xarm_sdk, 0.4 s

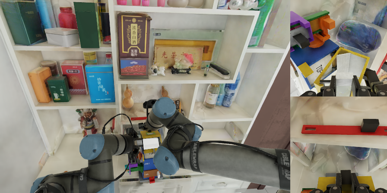R 524 14 266, 58 6 -81, 10 -99 0, 17. L 438 72 257, 61 -51 -61, 74 8 67, 26. Camera -95 108 817, 86 -9 -50, -8 -100 3
right.set_servo_cartesian([524.1, 13.9, 266.3, -179.8, -35.9, 5.8])
right.set_gripper_position(168)
left.set_servo_cartesian([437.9, 71.7, 256.7, 132.0, 25.0, 70.9])
left.set_gripper_position(253)

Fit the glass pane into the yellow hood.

right.set_servo_cartesian([524.1, 13.9, 266.4, -179.8, -35.9, 5.8])
right.set_gripper_position(0)
left.set_servo_cartesian([438.9, 66.7, 256.6, 131.9, 25.0, 70.8])
left.set_gripper_position(1)
